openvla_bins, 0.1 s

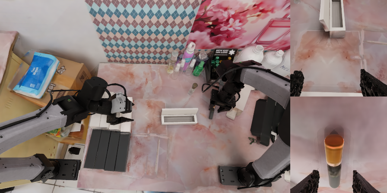R 329 60 723, -9 63 77, 94 32 -15, 40. L -59 64 626, 81 22 55, 0 93 -38, 65. Camera 728, -1 -37 -93

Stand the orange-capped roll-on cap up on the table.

128 128 128 129 128 128 94 128 128 128 128 128 128 179
